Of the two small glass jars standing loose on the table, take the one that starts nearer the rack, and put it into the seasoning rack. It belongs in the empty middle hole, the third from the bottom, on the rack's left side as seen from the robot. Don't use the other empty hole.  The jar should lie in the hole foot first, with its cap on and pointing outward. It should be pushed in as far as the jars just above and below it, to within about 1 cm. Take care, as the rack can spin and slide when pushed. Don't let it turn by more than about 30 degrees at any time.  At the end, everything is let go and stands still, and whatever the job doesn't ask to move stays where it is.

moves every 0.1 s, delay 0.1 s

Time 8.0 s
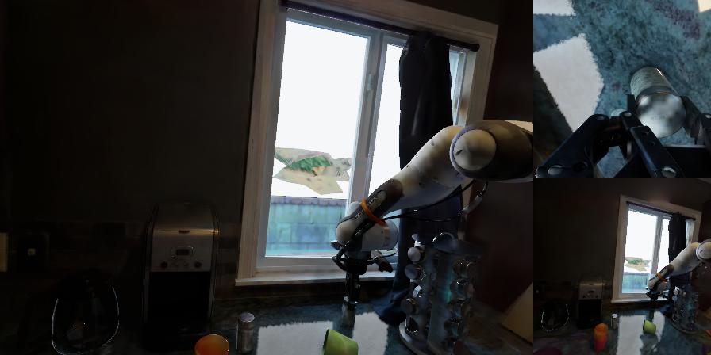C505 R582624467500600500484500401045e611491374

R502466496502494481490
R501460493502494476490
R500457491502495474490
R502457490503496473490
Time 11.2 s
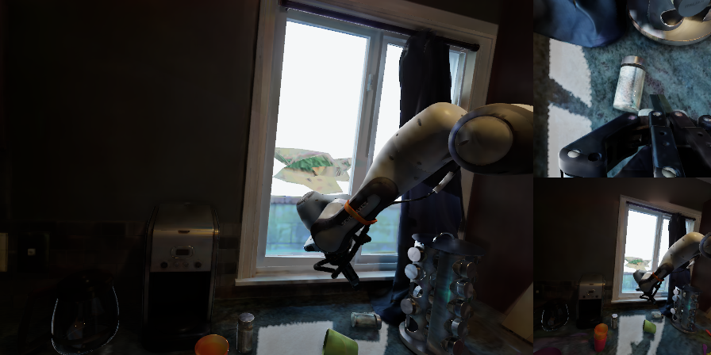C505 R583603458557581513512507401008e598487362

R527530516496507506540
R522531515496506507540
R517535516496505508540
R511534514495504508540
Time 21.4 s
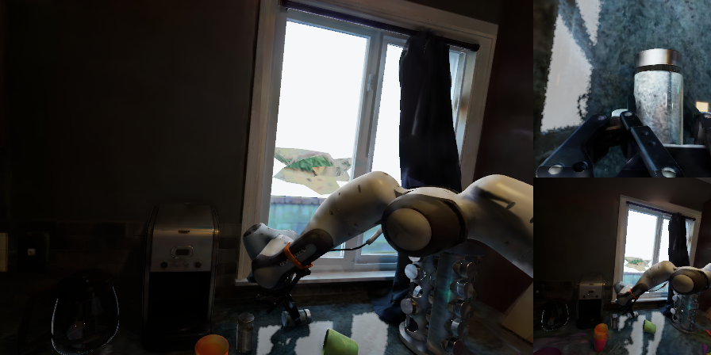C505 R537637462547587514529500404044e578525374

hold
hold
hold
R500501500500500501534
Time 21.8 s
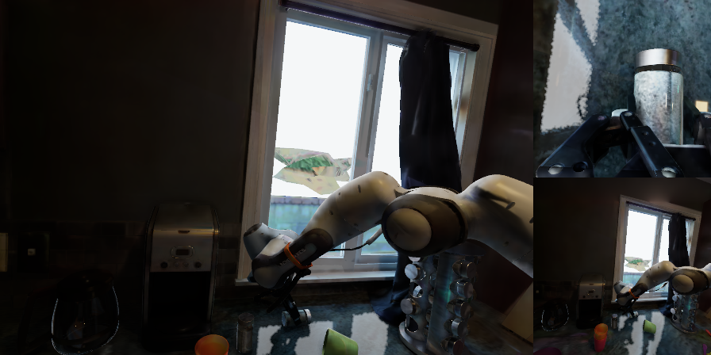C505 R537637462547587514529500404044e578525374

R500501500500500501534
R500501500500500501534
R500499501500500501526
R499496502501500501517
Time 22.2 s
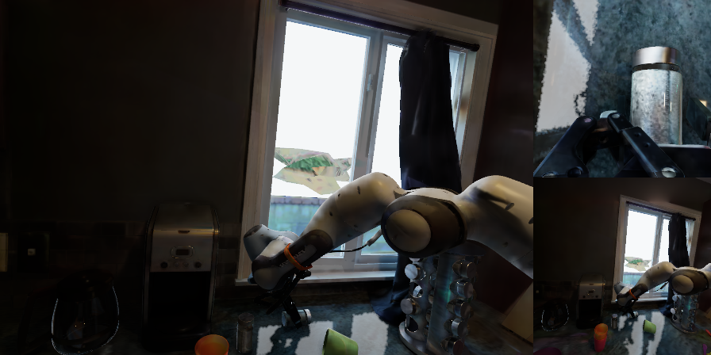C505 R537638461547587513528499404066e578525374

R499495502501500501507
R499495502
R500495501
R500495500
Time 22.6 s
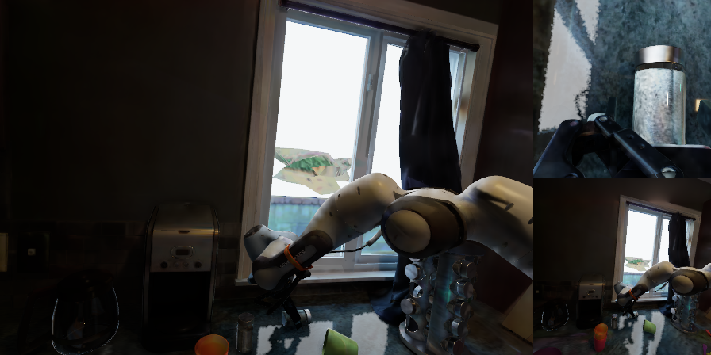C505 R536639461546588514529500404078e578525374

R501496500
R501497499
R502499498
R502500498
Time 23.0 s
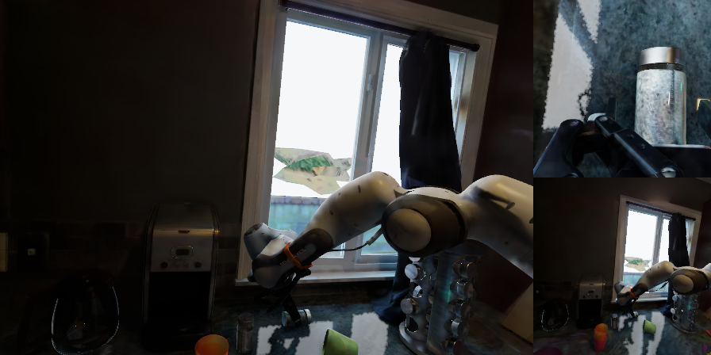C505 R536637462546588514529501404078e578525374

R502499498498500503500
R502498498497500507500
R502496498495500515500
R503494498493500521500
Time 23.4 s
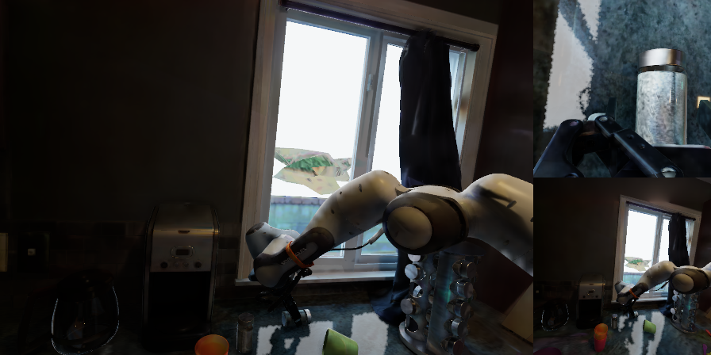C505 R536637462543589514528501404078e580523375

R506493497492499525500
R509492495491499526500
R510494493491499526500
R509495492491499526500
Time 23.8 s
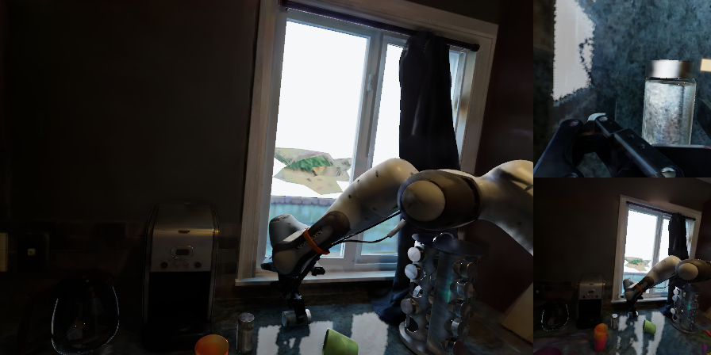C505 R537636464521598507528501404078e589514379

R507497492491499527500
R506498493492499527500
R506499495492499527500
R506500496493499526500
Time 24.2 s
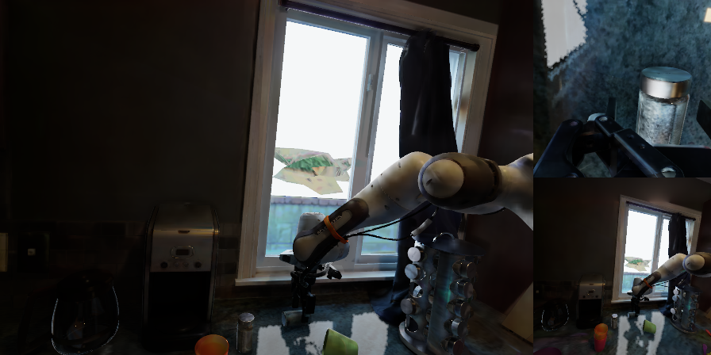C505 R540636464494600498528499404078e602508383

R505502498493499526500
R504503499493499527500
R501504500494499524500
R499507503495500522500
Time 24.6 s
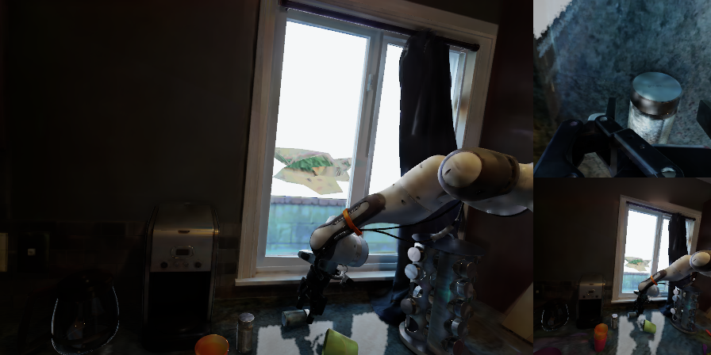C505 R542635462469594489528498404078e616507388

R496508504497500515500
R493508505499500509500
R492506505500500505500
R491504505501500503500
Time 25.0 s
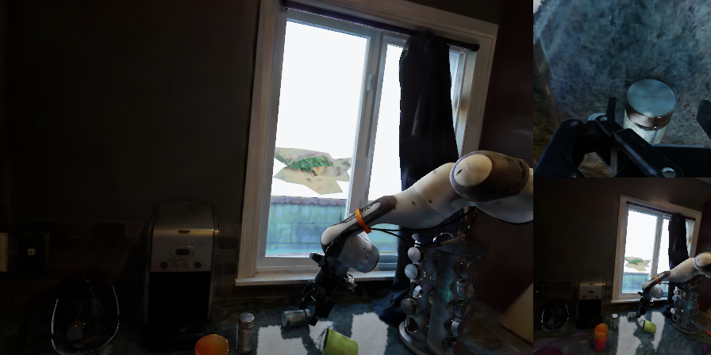C505 R544637462457589486529498404078e624510391

R493503506501500503500
R495503507
R497504507
R498504506
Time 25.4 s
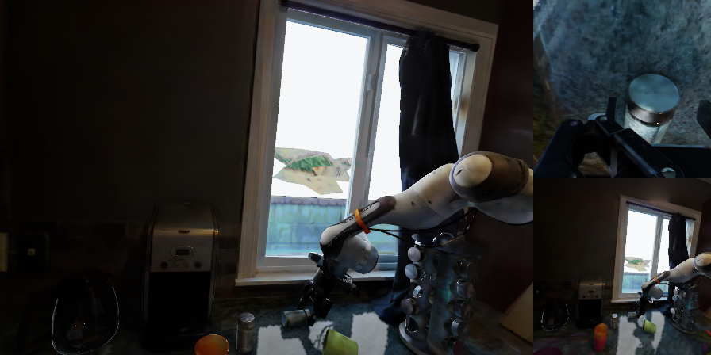C505 R542637462455588486529499404078e624510391

R498502506
R499501504
R499500502
hold
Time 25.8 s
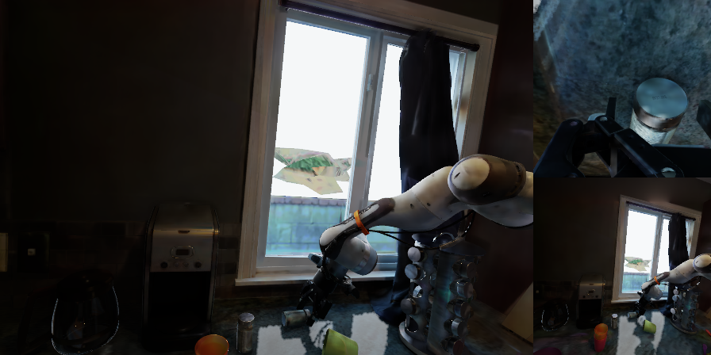C505 R542638463454588486529500404078e624512392

hold
hold
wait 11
R501499499499500500460
R501499499499500500460
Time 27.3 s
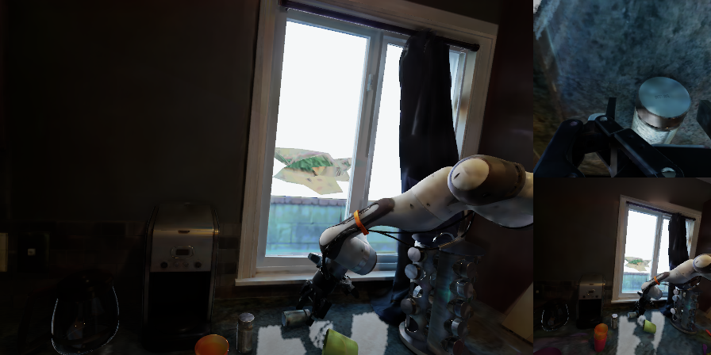C505 R541638463454588487529500404076e624512392

R501499499499500500460
R501499499500500500460
R501499500500500500460
R501499500500501500460
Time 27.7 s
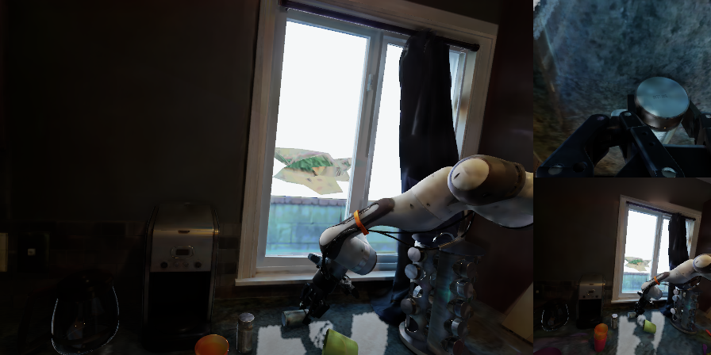C505 R541638463454588486529500404045e624512392

R501499500500500500460
R501499500500500500460
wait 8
R501491500500500498490
R502482500501500497490
R504477500503501489490
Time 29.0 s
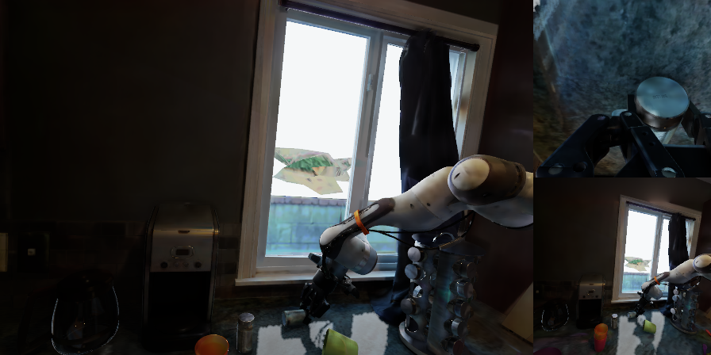C505 R542637463454588486529500404045e624511391

R506474500504501482490
R509475499506502475490
R509476499507502472490
R511477501508503471490
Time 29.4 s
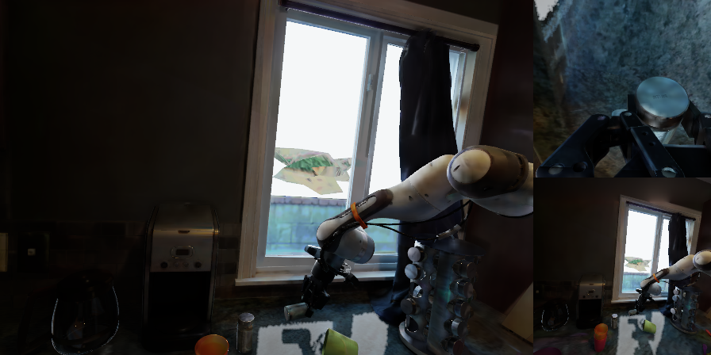C505 R543631464467594489529499404045e619506387

R514478502508503471490
R517480505508504472490
R518482508508504472490
R519484510509504472490
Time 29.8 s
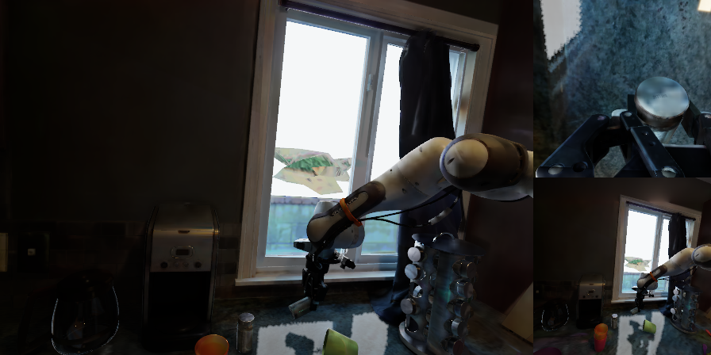C505 R548624463494600495528497404045e609500380

R518486511509503473490
R517488511510503473490
R516489512510502473490
R516491513510502473490
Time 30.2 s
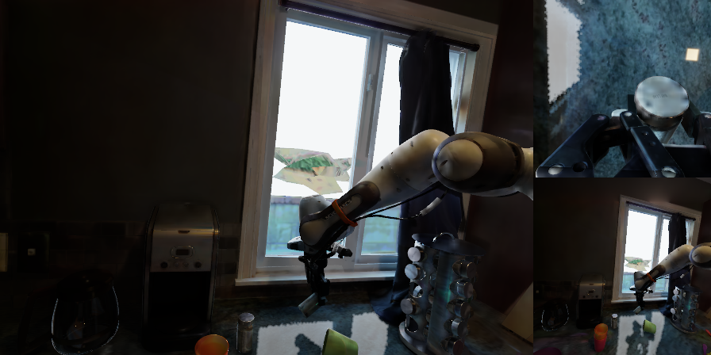C505 R555620463520598501525496403045e602499376

R515494514510502473490
R514498516510502473490
R513502517511501473490
R512504518511501472490
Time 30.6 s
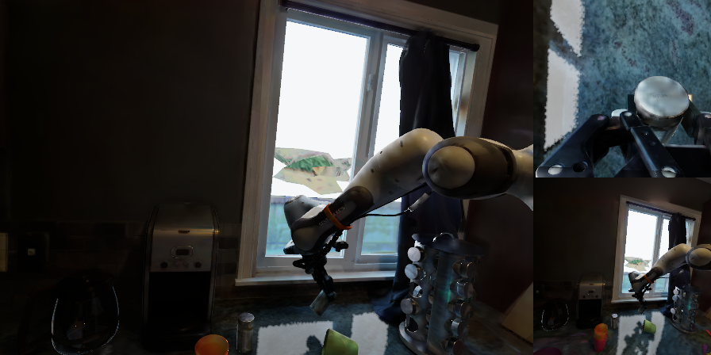C505 R563616464545589506523495403045e595501374

R512506518512500472490
R511507518512500472490
R510508518512500473490
R508510518512500473490
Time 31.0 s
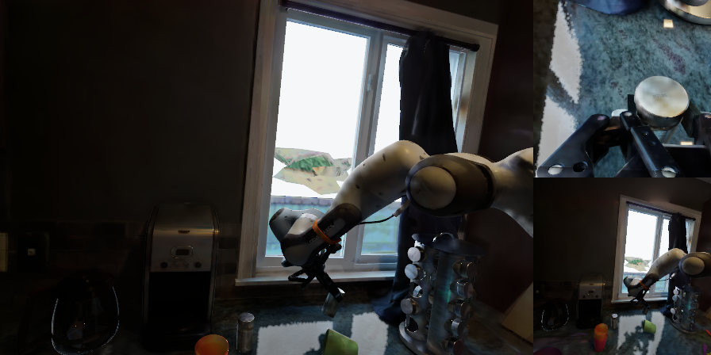C505 R570616465567574510520494402045e587509374

R505511518512499475490
R501511517511498480490
R496512516509498486490
R493510515508498490490
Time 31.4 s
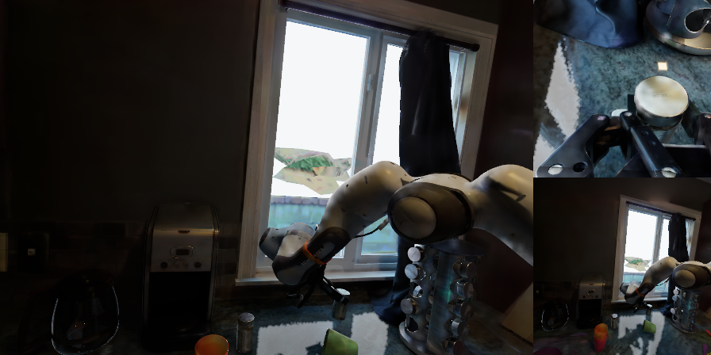C505 R576619466581557512518495402045e581519374

R493509514508498493490
R493509513507498494490
R493510511507497494490
R492509509507497494490
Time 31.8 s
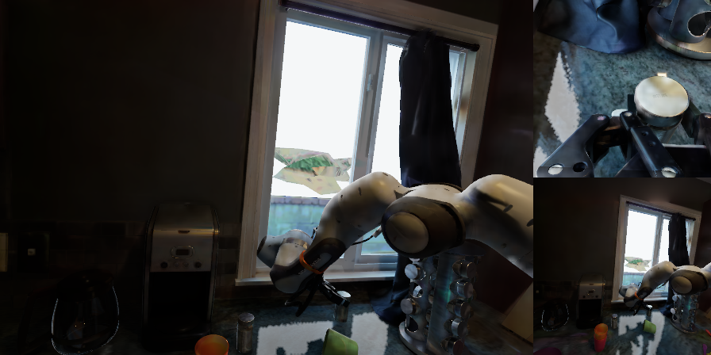C505 R577621468584552513518496402045e579524375

R490507509507497495490
R489505508506497496490
R488503508506497497490
R488502508506497497490
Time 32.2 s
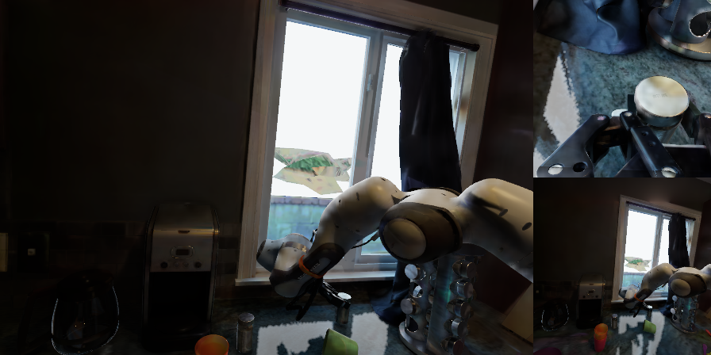C505 R578622468585550513517496402045e579527375

R489502508506497497490
R490503506505497498490
R493504504503498498490
R497502502
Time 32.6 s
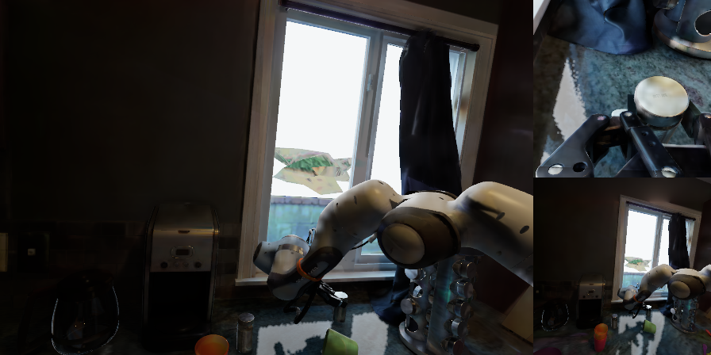C505 R575623469586548517520500402045e578529375

R500500502
R502499501
R502498501
hold
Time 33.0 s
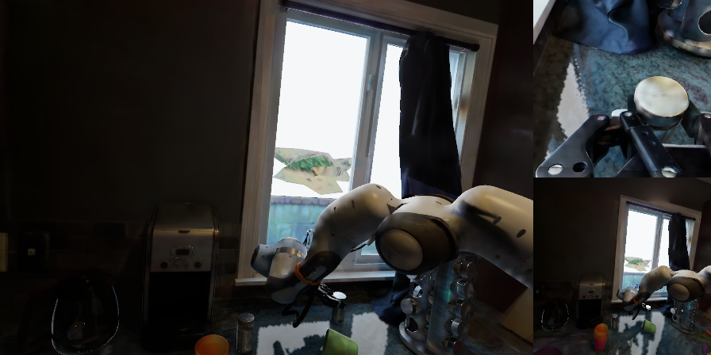C505 R575623470586547519520501402045e577531375

hold
R501500498
R501501498
R500501498
R500501498
R500501498
R500501498
R500500498
hold
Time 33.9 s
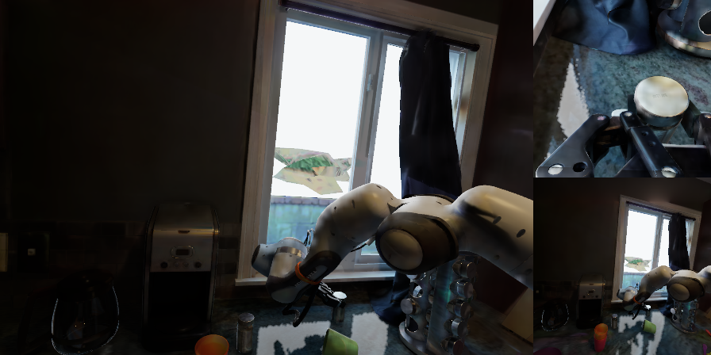C505 R575623470586547518520501402045e577531375

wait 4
R500500499
R501502499
R501504499
R501506499
R500506500
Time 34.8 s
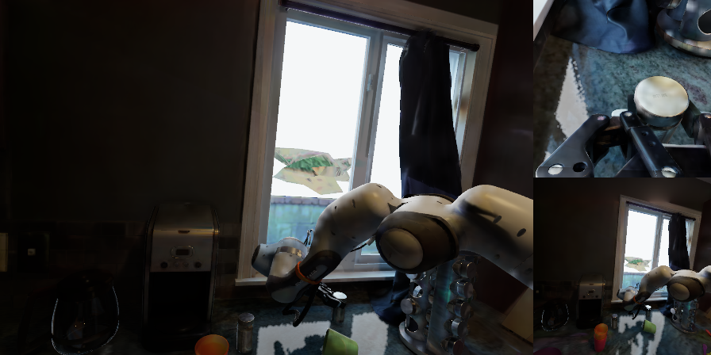C505 R575623470586547518520500402045e577530375

R500507500
R499506501
R499506501
R499505502
R499505502
R499505502
R499505502
R499505502
R499505502
R499505502
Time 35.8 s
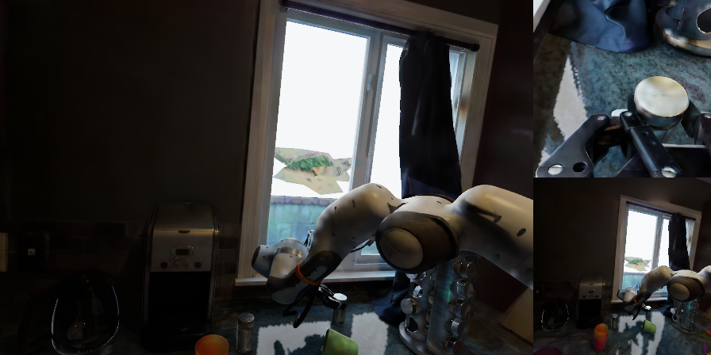C505 R575624469586547517520500402045e577530375

R499504503
R498503503
R498502503
R498502503
R499502503
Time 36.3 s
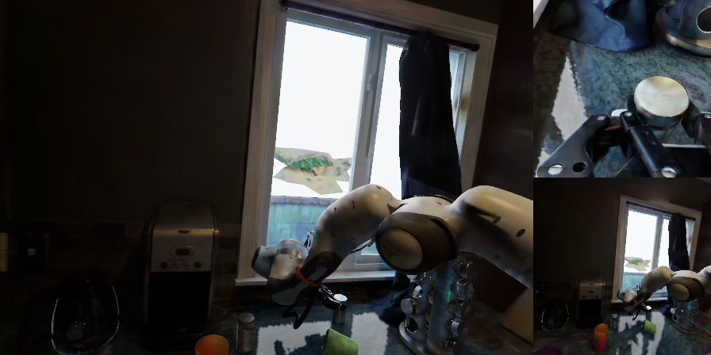C505 R575625469586547517520499402045e577531375

R499502502
R500502502
R500502501
R500502500
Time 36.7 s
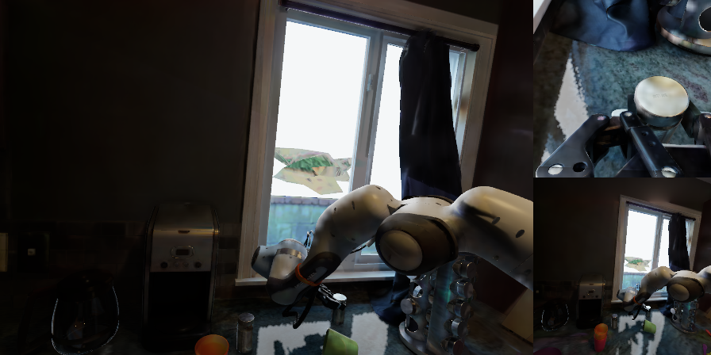C505 R575625470586547518520500402045e577531375

R500502499
R500500500
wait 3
R500500500500500500540
R500500500500500500540
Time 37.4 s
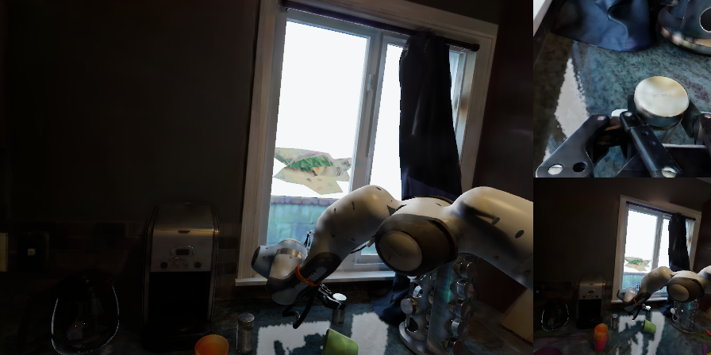C505 R575625470586547518520500402045e577532375

R500500500500500500540
R500499499500500500536
R500497500500500500527
R500496500500500500518
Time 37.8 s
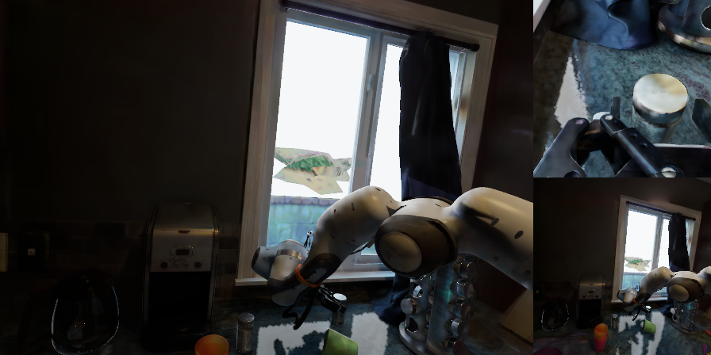C505 R575626470586548518521500402076e577532375

R500497499500500500509
R500497499
R500497498
R500497498
R500498498
R500498498
R500498498
R500498498
R500497498499500503500
R500497498498501507500
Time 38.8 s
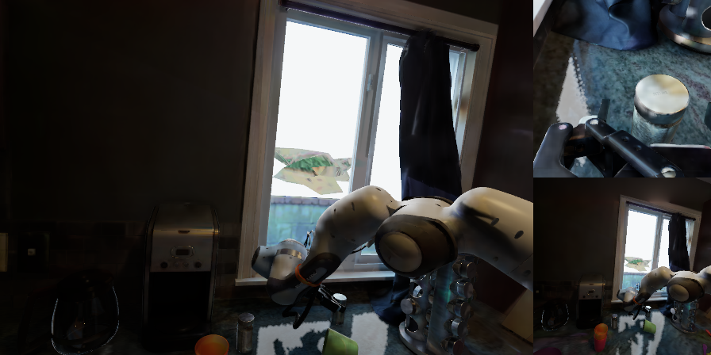C505 R575625471586548518521501402089e577531375

R500497498497501514500
R501497498496501520500
R503496497495501525500
R504495494494501527500
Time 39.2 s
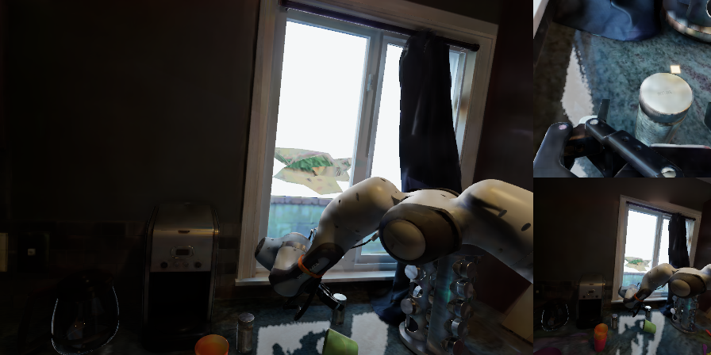C505 R573625472580558517520502402089e580525376

R504494491493501527500
R503495489493500527500
R501495489493499526500
R501496489493499526500
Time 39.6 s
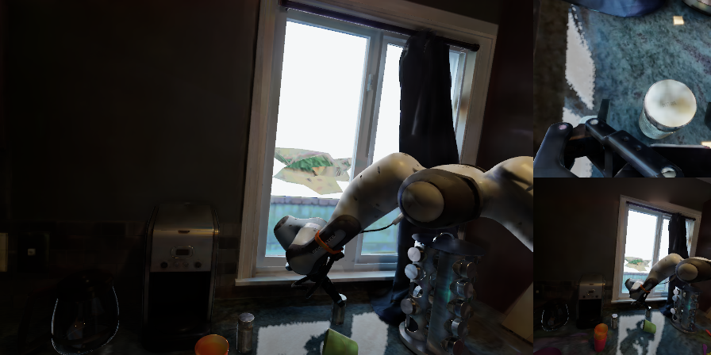C505 R574623473562578513516503401089e589512377

R500496489493499526500
R500496490494498526500
R501496492494498526500
R501495492495498526500
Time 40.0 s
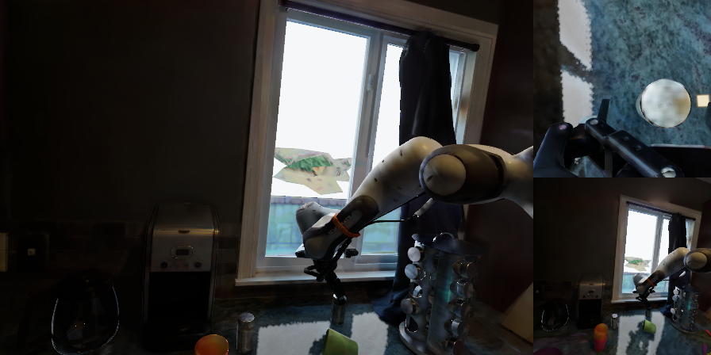C505 R573622472540592507514502401089e599502377

R501495493495498526500
R500494493495498526500
R500494494496498523500
R500495495497498520500
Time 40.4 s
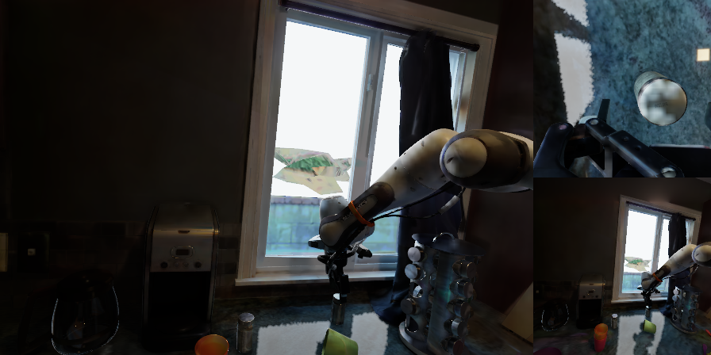C505 R572620471514599502512500401089e609496378

R501497495498497513500
R500499495499497507500
R499500496500497503500
R498500497500497502500
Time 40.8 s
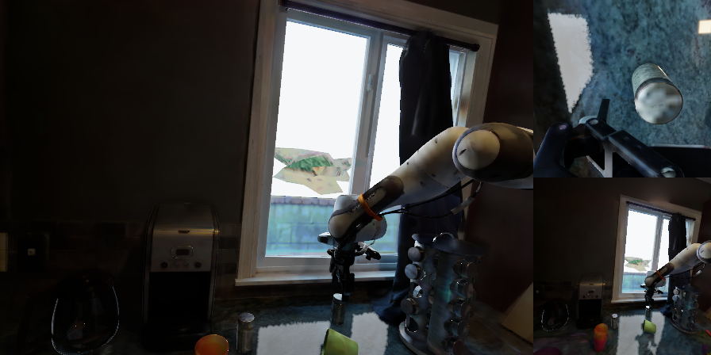C505 R573619471502600500512500401089e615494378

R499500498500497502500
R501499499500497502500
R503499500
R503499500
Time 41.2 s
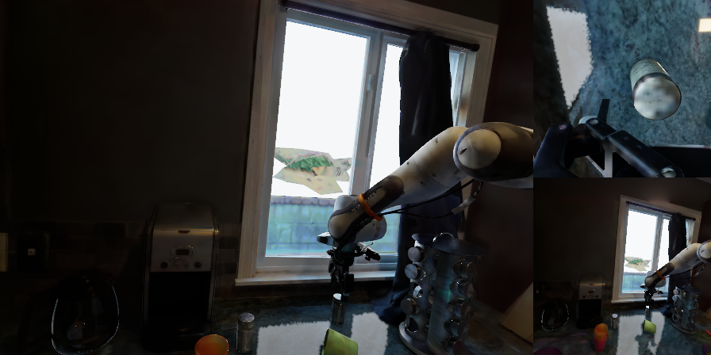C505 R572620470501600500513500401089e615493378

hold
hold
hold
hold
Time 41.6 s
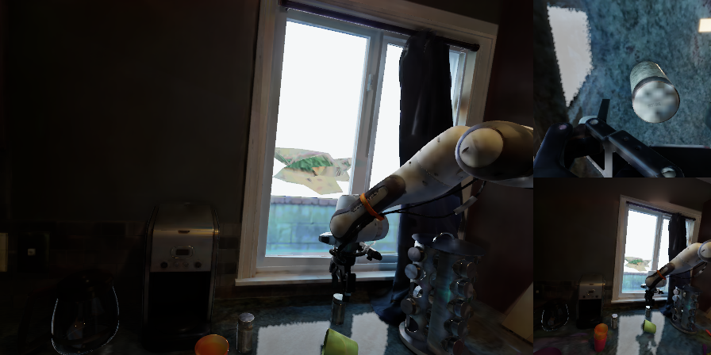C505 R573619470500600500515500401089e616493377

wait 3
R501503501
R502506501
R503509501
R503511502
R503511503
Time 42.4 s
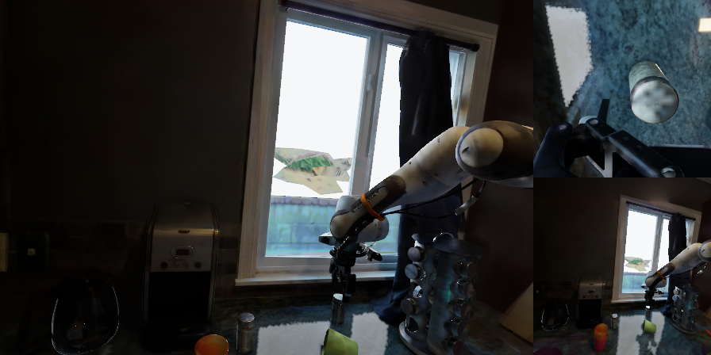C505 R573620470500600500515500401089e616493377

R502512504
R501514504
R500514504500500499494
R500513505500500499494
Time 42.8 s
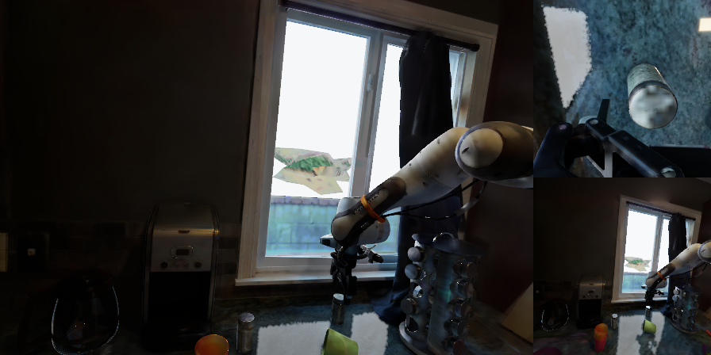C505 R573621469499600500514500401088e616493378

R500511505500500499460
R500509506501500499460
R500507506501500499460
R500507506501500499460
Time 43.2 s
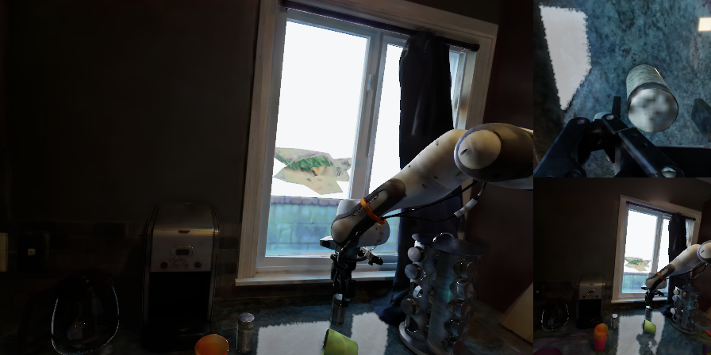C505 R573623469499600500514500401064e616494378

R500506505500500499460
R500505505500500499460
R500504504500500499460
R500505503500500499460
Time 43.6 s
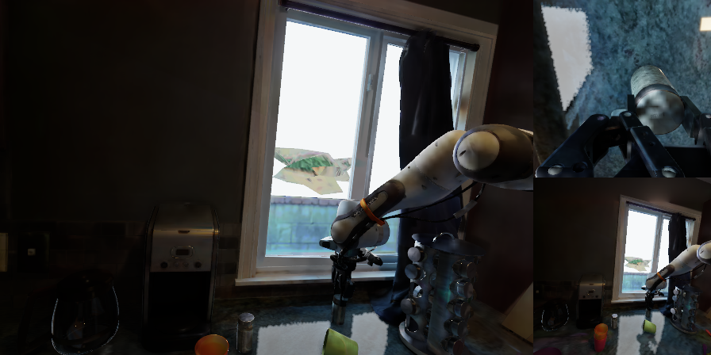C505 R573623470499600500514500401045e616494379

R500505502500500499460
R500505501
R500505500
R501505500
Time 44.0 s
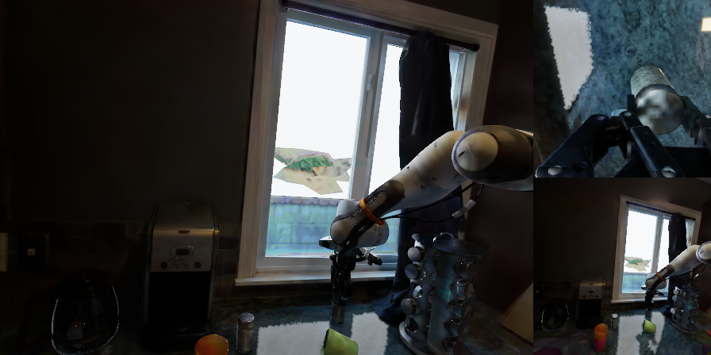C505 R573623470499600501514501401045e615495379

R501505499
R501505499
R501505499
R501505499
R501505499
R501505499
R501505499
R501505498
R501505498
R501496498500500497490
R502487498500500495490
R503476496502499488490
R504465493504499481490
R504455489506499476490
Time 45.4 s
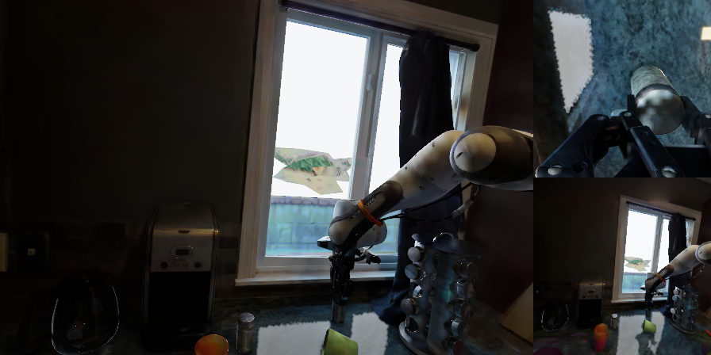C505 R574623471505600502517501401045e613495378

R504448485507499474490
R507446480507499473490
R511446477507499473490
R515450474508500473490
